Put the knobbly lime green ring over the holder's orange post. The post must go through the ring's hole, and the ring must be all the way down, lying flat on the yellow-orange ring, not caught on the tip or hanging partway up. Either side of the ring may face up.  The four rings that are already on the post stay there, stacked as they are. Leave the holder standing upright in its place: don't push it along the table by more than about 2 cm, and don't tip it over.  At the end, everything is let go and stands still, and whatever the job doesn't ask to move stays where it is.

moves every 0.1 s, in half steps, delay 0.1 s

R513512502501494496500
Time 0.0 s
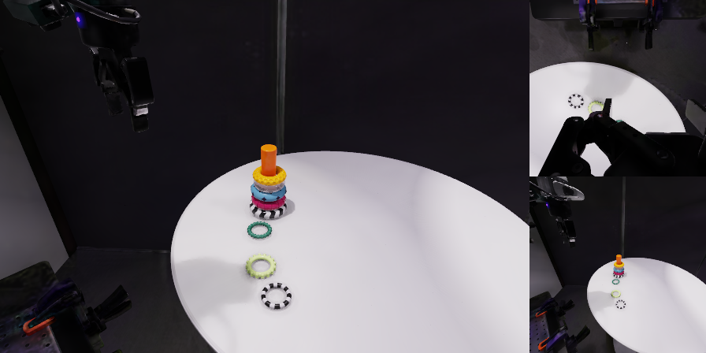C529 R445544366496600500431497573088e362458284

R527524503501488491500
R543544507500488493500
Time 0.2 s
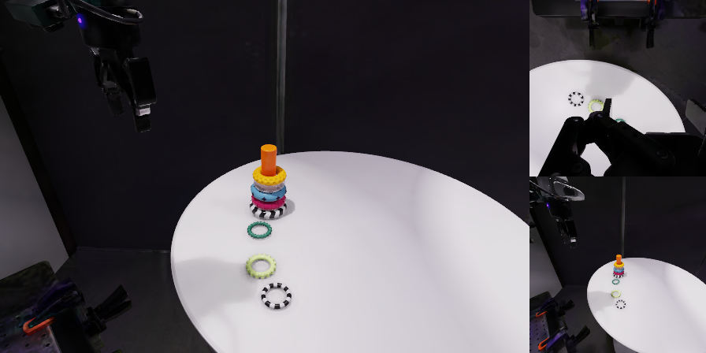C529 R447545367498600500429499571088e363458284

R551552507499488497500
R545540508500490500500
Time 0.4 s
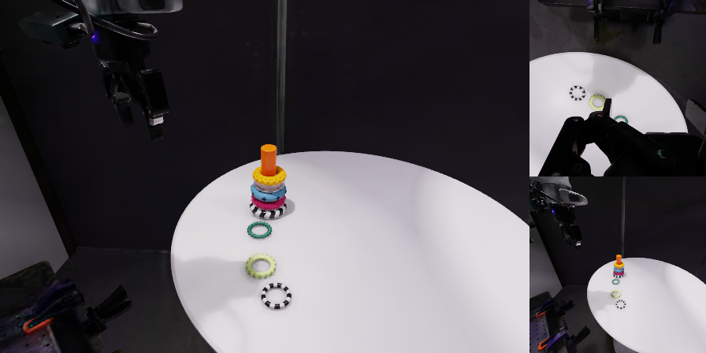C529 R451549367500600500426500567088e366457286

R543536507500490500500
R543538507500488500500
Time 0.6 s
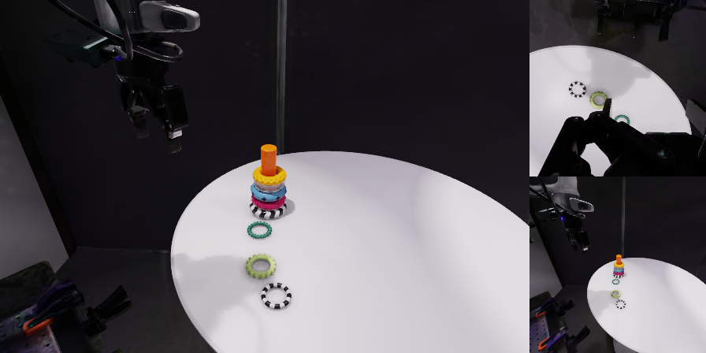C529 R455554368500600500424500565088e370455290

R553554506500486500500
R534536506500492500500
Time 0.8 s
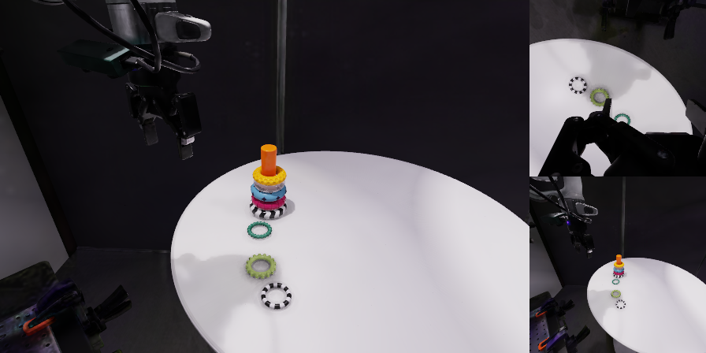C529 R460558369500600500421500561088e374454294

R532528506500492500500
R536534507500488500500
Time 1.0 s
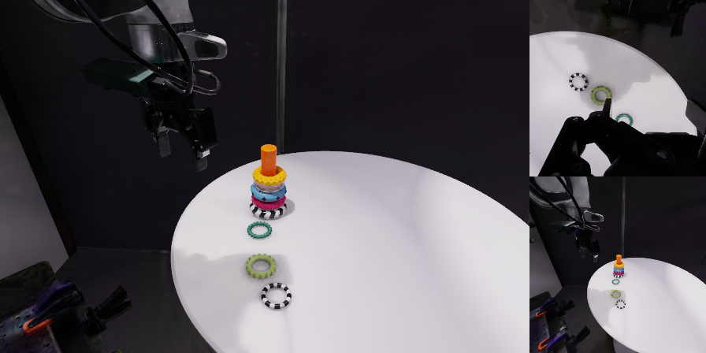C529 R464562369500600500419500558088e379453297

R553556506500486500500
R536540507500492500500
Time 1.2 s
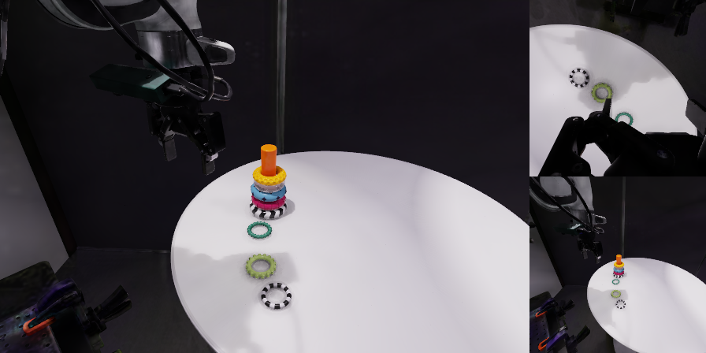C529 R468567370500600500416500554088e382453300

R529528507501492498500
R532534506501488498500
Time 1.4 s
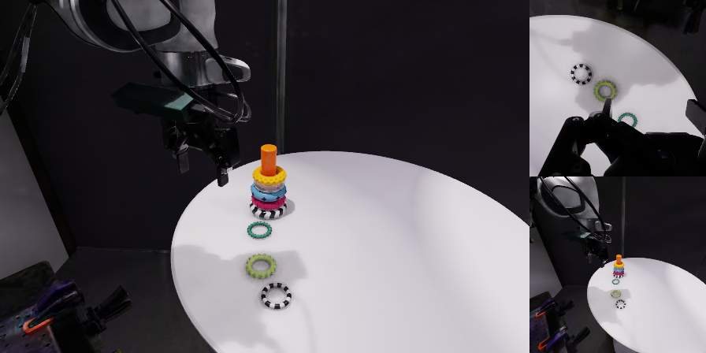C529 R471571371500600500415500552088e387453304

R549560506500486500500
R534542506499492502500
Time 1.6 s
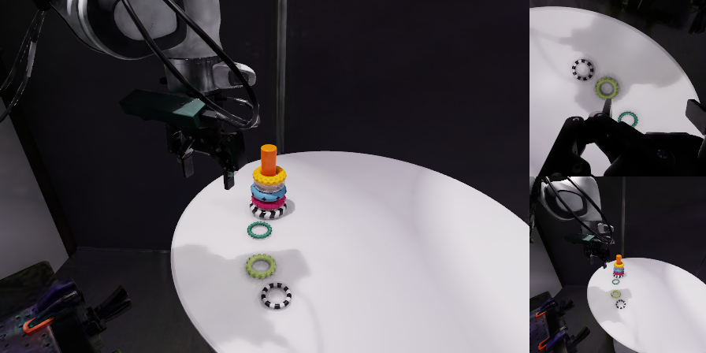C529 R475575371500600500412500548088e390454307

R528532509500492500500
R529536507501488498500
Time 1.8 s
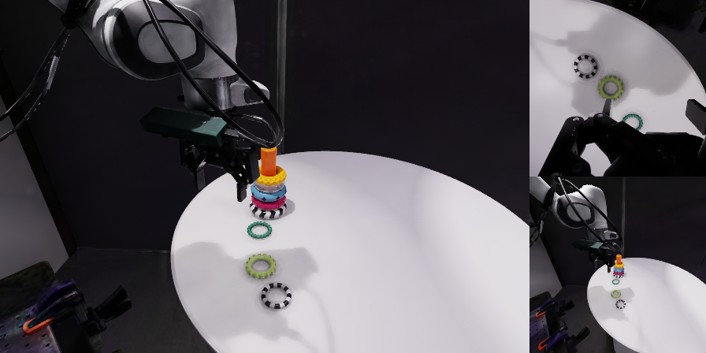C529 R478580372500600500411500545088e396454312

R542562506500488500500
R532544506500494500500
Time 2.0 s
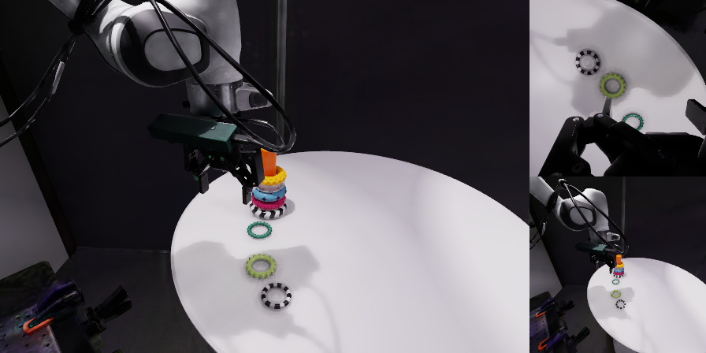C529 R481584372500600500409501541088e399455314

R526534508502494501500
R526540505502492501500
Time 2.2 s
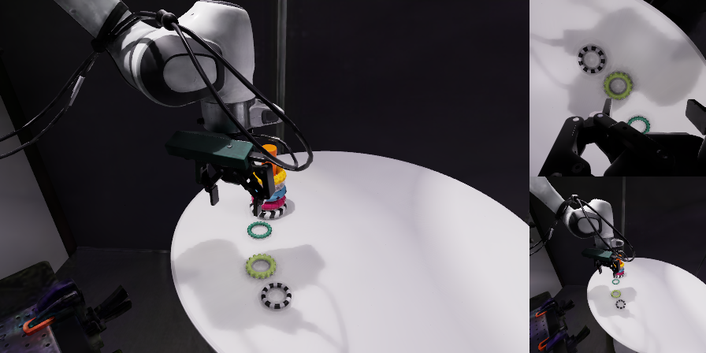C529 R485589373500600499408500539088e404457319

R537566505500492500500
R527546506
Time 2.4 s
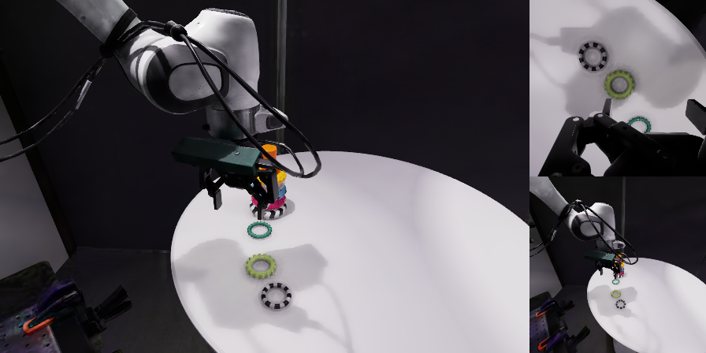C529 R487594373500600500407500536088e407459321

R519536508
R518542505
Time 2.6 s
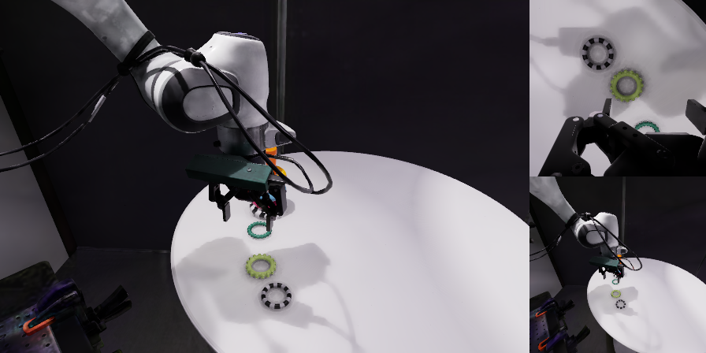C529 R490599373500600499406501535088e411461325

R527566503
R520550506
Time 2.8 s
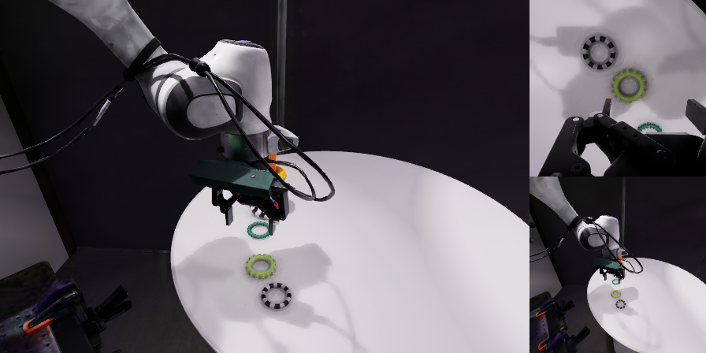C529 R492604373500600499406500535088e414463327

R510530507
R505522503
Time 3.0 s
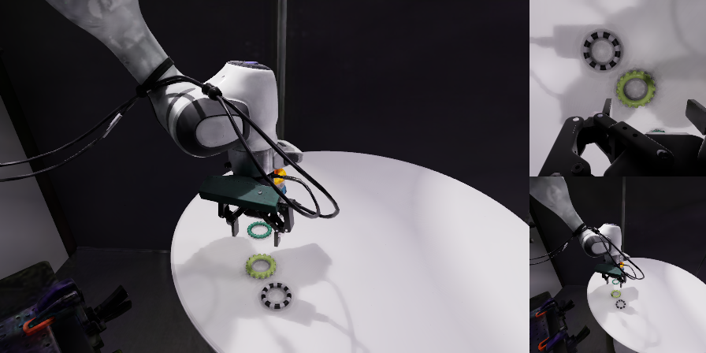C529 R494609374500600499406501535088e418466330

R504534501
R506532502
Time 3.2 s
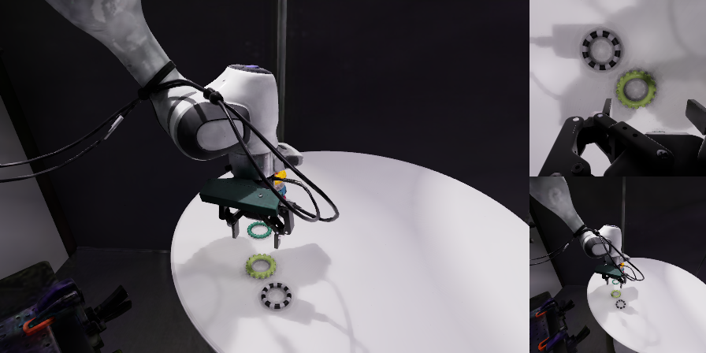C529 R494612374500600499406500535088e419467331

R504520505
R503514502
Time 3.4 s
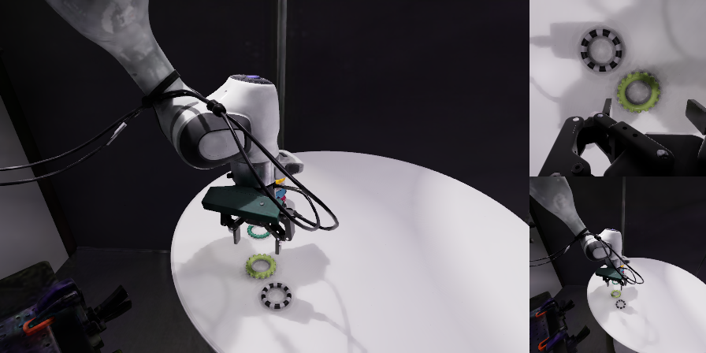C529 R494615374500600499406501535088e421469333

R503514502
R503516502
